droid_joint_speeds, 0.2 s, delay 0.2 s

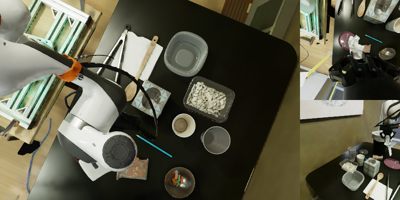R joints -8 -8 -6 -139 -14 124 67, 419 -138 286, -14 -15 -98, 94 30 -18, 40. Camera 497 -5 1216, -4 7 -100, 89 46 0

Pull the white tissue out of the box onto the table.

[-0.12, 0.13, -0.13, -0.05, -0.33, 0.23, -0.41, 0.99]
